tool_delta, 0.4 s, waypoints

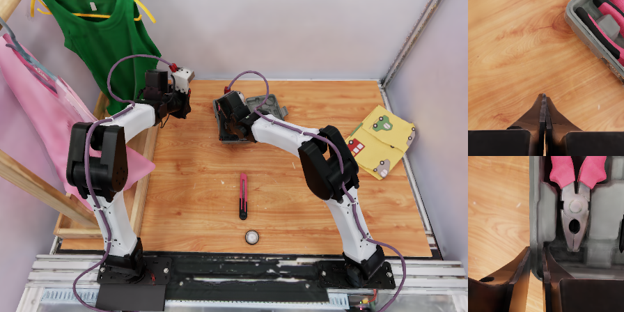R -55 798 555, -37 74 56, 93 31 20, 11. L -171 749 637, 40 59 70, 87 -2 -49, 0. Camera 854, -2 86 51, 100 2 0

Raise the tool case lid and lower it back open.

R547518421553503538489 L536608516472514517500
